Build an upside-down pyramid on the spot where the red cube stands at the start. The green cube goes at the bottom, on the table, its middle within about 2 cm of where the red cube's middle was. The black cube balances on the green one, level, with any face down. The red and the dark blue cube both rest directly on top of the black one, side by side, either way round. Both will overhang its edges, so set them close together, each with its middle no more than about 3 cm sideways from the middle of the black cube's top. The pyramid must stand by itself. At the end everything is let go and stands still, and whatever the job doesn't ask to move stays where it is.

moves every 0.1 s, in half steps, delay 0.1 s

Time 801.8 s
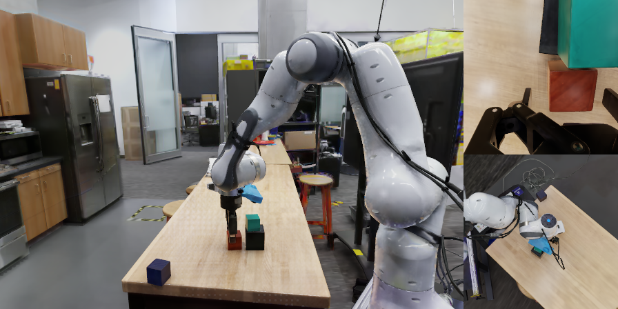C511 R499623484501600500510500401088e554477421

R497508498499498502460
R497502498499498502460
R497500498499498502460
R497500498499500502460
R497500498499500502460
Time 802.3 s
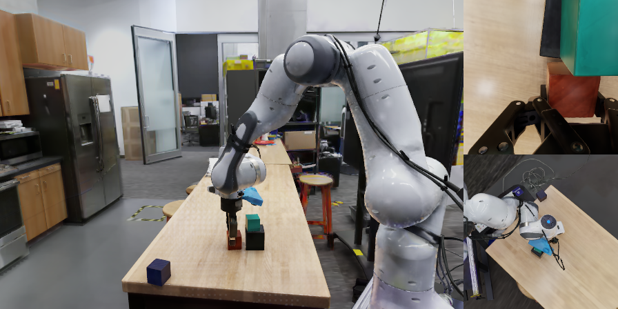C511 R499624484501600500511500401051e554478422

R497500498500500500460
R497500498500500500460
R498486499500500500460
R500470500
R492438511500514500490
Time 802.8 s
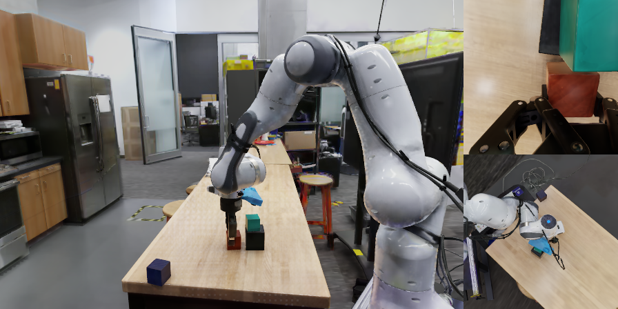C511 R499624484500600500511500401051e554477422

R486406522500526500490
R472388542498550499490
R462380556500570497490
R454400568498582496490
R449422571498588496490
